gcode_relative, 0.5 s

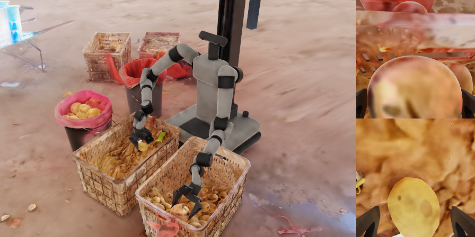R 486 -111 213, -8 6 -99, 100 -5 -9, 71. L 686 411 259, 77 8 -63, 15 -99 6, 89. Base. Camera 1324 1043 1364, -58 -59 -56, -72 70 0

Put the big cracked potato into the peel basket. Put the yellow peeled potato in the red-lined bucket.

T1 G91 G1 X0.2 Y0.7 Z-4.8 A0.0 B0.0 C0.0 S71.7
T2 G91 G1 X4.4 Y-0.2 Z-0.2 A0.1 B-0.1 C-0.1 S88.9
